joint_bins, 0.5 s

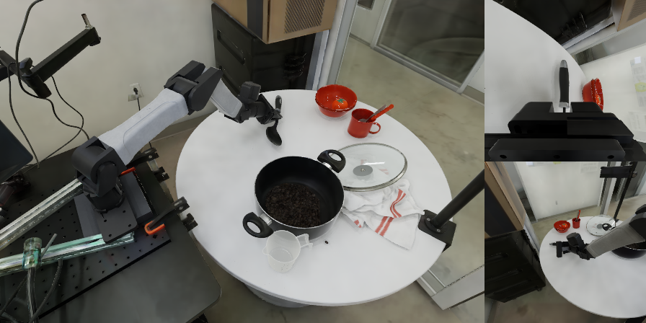R joints 21 176 119 30 9 -61, 645 181 33, 88 17 -45, 48 -32 82, 4. Camera 83 -450 697, 35 57 -74, 84 -54 -3

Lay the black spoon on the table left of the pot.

128 139 137 130 128 128 0
